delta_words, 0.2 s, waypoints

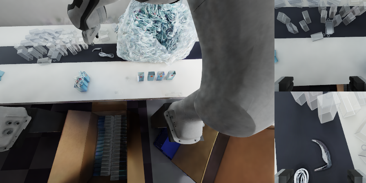R -321 426 614, -17 98 3, 18 0 98, 73. L -705 198 377, 1 100 0, 100 -1 1, 78. Camera 523, 0 91 41, 100 0 0

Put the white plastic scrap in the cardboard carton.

R left 6 down 18 away 2 ccw 1 tipright 1 open 3
